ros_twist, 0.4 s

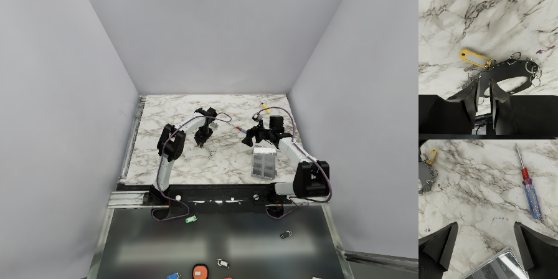R 322 -187 120, 51 64 -57, 67 -71 -20, 84. L 318 96 42, -2 1 -100, -59 -81 1, 13. Camera -169 50 952, 50 -1 -87, -1 -100 0

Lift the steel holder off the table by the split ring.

right_twist: {linear: {x: 0.000, y: 0.000, z: 0.000}, angular: {x: 0.00, y: 0.00, z: 0.00}}
right_gripper: {position: 0.084}
left_twist: {linear: {x: 0.001, y: -0.001, z: -0.019}, angular: {x: 0.00, y: 0.00, z: 0.00}}
left_gripper: {position: 0.013}
